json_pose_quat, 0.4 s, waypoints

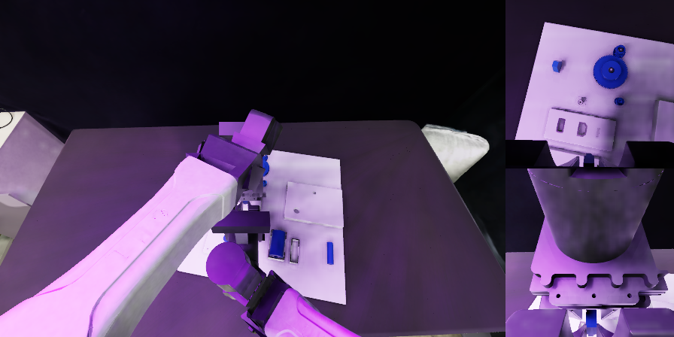R 401 -1 78, 98 -9 -16, -9 -100 1, 9. L 420 -4 90, 46 -4 -89, -9 -100 0, 22. Camera 210 -1 554, 52 -5 -85, -9 -100 0
{"right": {"position": [0.401, -0.001, 0.078], "rotation": [0.031, 0.761, -0.031, 0.647], "gripper": 0.009}, "left": {"position": [0.420, -0.004, 0.090], "rotation": [0.010, 0.971, -0.043, 0.235], "gripper": 0.022}}

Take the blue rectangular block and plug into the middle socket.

{"right": {"position": [0.400, -0.002, 0.078], "rotation": [0.027, 0.760, -0.033, 0.648], "gripper": 0.000}, "left": {"position": [0.420, -0.004, 0.091], "rotation": [0.015, 0.972, -0.046, 0.232], "gripper": 0.000}}
